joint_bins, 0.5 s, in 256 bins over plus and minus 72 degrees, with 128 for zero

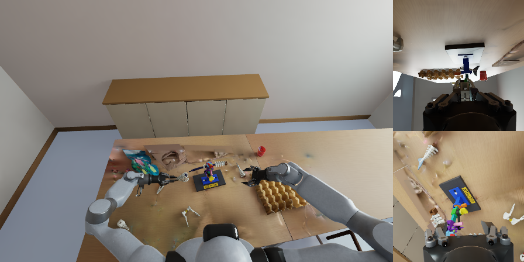R joints 109 26 -143 118 -112 17 35, 439 -210 312, 36 51 -78, -93 29 -24, 68. L joints -16 -36 85 -61 98 30 -67, 530 185 142, 13 -94 -31, 99 14 0, 16. Camera -54 53 1290, 66 -1 -75, -4 -100 -2

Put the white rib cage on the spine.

157 128 91 121 124 107 142 195 130 128 122 127 130 123 130 0
